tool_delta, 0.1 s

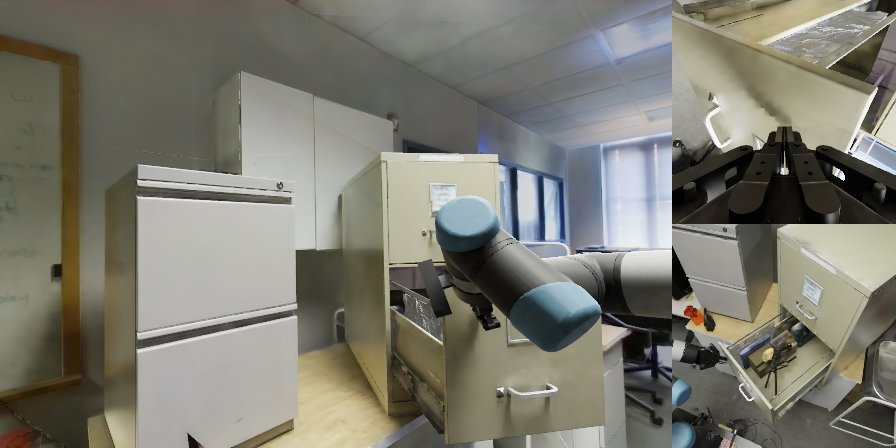R 270 153 621, 37 57 73, -10 -76 64, 1. Camera 539, 0 -3 100, 100 2 0

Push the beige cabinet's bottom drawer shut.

R510516516501500500499
